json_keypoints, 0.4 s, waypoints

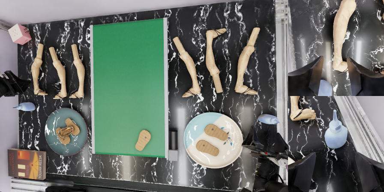R 317 -481 44, 93 -25 -29, -26 -96 -2, 76. L 510 460 77, 58 0 -82, 2 -100 1, 47. Camera 453 -198 705, -1 20 -98, -1 -98 -20
{"right": {"points": [206.4, -451.4, 78.0, 330.0, -434.7, 44.3, 304.9, -527.1, 42.8]}, "left": {"points": [440.8, 459.8, 174.6, 510.9, 426.6, 77.2, 509.8, 493.2, 76.5]}}

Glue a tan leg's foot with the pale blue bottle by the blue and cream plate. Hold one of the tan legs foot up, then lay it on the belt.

{"right": {"points": [237.4, -459.9, 72.4, 362.4, -446.0, 42.8, 335.8, -538.0, 41.9]}, "left": {"points": [447.4, 457.9, 132.0, 515.5, 424.7, 33.2, 514.7, 490.9, 32.6]}}
